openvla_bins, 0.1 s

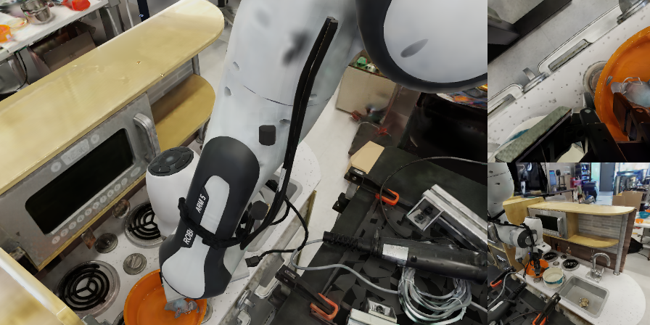R -85 256 757, 5 76 65, -94 26 -23, 26. Camera 867, 0 -67 -74

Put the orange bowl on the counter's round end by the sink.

128 130 129 128 128 128 75
